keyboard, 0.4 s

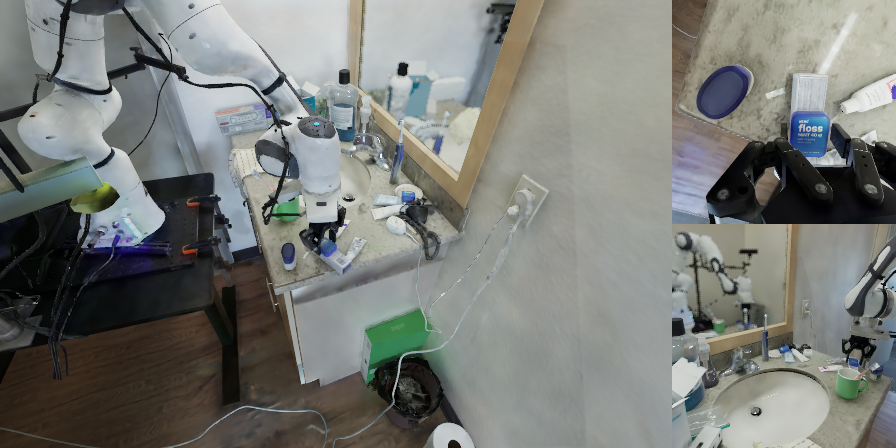R -25 616 566, 2 100 6, 68 -5 73, 54. Camera 658, 0 69 72, 100 -1 0

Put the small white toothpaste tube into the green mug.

> d1 r25 w1 i3 e7 j1 x1
